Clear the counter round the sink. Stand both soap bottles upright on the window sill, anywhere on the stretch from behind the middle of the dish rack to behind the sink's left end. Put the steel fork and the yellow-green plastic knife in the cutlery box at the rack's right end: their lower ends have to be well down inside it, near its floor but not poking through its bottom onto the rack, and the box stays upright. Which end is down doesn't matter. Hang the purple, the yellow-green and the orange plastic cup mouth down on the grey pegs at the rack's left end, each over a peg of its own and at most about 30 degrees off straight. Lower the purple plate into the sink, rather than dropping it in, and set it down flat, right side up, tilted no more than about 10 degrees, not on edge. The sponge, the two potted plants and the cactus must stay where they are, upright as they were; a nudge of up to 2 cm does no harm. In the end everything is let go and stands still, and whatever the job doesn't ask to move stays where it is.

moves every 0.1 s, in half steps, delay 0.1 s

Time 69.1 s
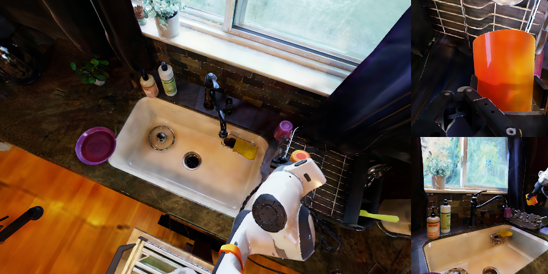C571 R578666289555570545418535545065e482572182

R490494532521510505490
R490496529518510505490
R491494528516508506490
R488492535518510505490
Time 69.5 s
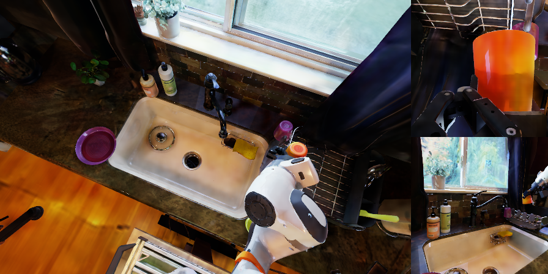C571 R576665296555566551421523556065e485573186

R492494526517510504490
R490492537523514506490
R487506544527516506490
R484520549525514505490
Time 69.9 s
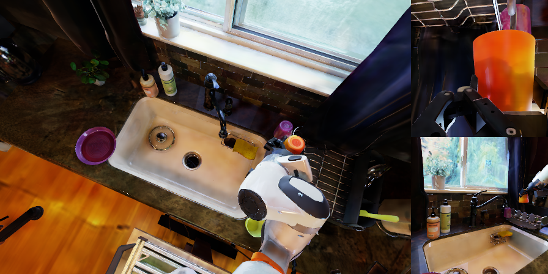C571 R573664302557561555425510566065e488573188

R492538533519510503490
R497546519512506501490
R501548506
R498548506
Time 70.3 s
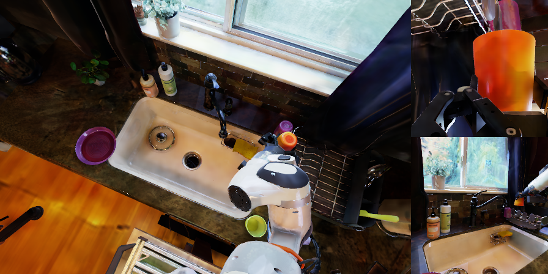C571 R572672307559556558430500571065e493575192

R499550504
R501550503
R501550503
R501542503
